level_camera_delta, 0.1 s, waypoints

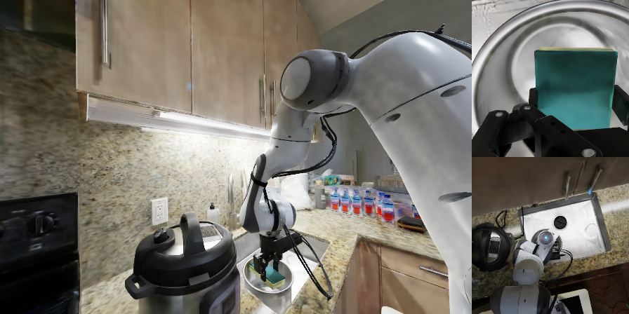R 124 459 591, 1 100 0, -81 1 -59, 68. Camera 436, 0 -1 100, 100 2 0

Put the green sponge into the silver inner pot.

R495540511500499501460
